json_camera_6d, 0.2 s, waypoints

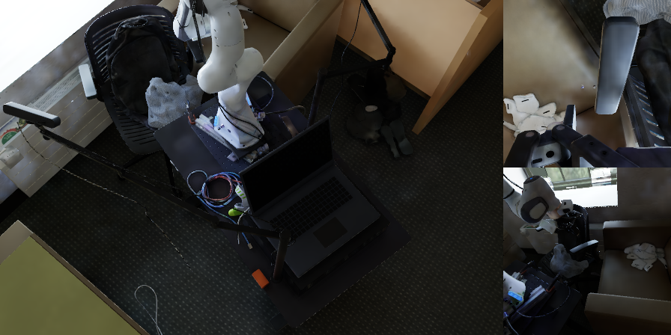R -240 -606 2245, -9 20 98, -93 33 -16, 88. Camera 1856, 1 -45 -90
{"arm": {"position": [-0.240, -0.606, 2.245], "rotation": [0.353, 0.923, -0.155, -0.931, 0.330, -0.158], "gripper": 0.088}}

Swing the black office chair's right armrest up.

{"arm": {"position": [-0.247, -0.565, 2.295], "rotation": [0.334, 0.932, -0.144, -0.938, 0.313, -0.150], "gripper": 0.088}}
